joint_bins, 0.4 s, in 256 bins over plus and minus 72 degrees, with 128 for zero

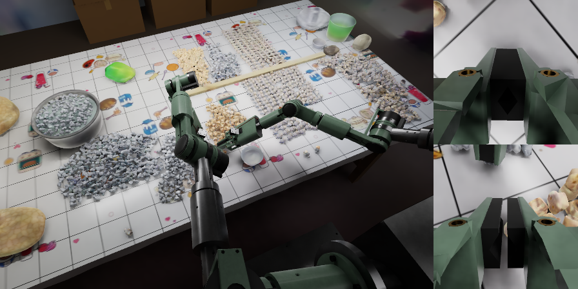R joints 152 -102 -104 -33 47 52 -47, 600 155 29, 29 68 -67, 92 -39 1, 4. L joints 7 94 -59 1 -58 86 118, 619 234 27, -20 -23 -95, -74 67 -1, 0. Camera 3 437 973, 53 -23 -82, -40 -92 0

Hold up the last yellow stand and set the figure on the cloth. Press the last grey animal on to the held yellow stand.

128 126 127 126 125 128 132 16 138 122 132 98 125 136 113 7
